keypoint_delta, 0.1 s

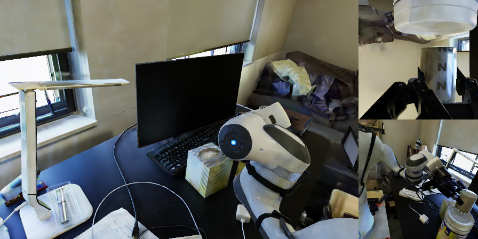R 295 344 654, 50 28 82, -85 0 53, 43. Camera 616, 3 48 88, 100 -7 0

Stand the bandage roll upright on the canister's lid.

R509520505465504520534504477
